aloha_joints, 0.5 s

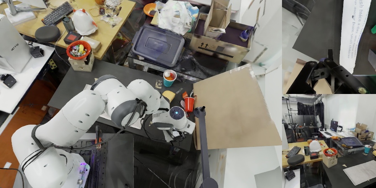R joints -51 64 -13 -99 38 174 -19, 226 -612 49, 0 -25 -97, 97 24 -6, 62. Camera -101 -346 1213, 46 -1 -89, -2 -100 0
[-0.897, 1.120, -0.231, -1.725, 0.660, 3.033, -0.330, 0.72]

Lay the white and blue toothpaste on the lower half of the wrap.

[-0.901, 1.230, -0.235, -1.606, 0.662, 3.044, -0.310, 0.73]
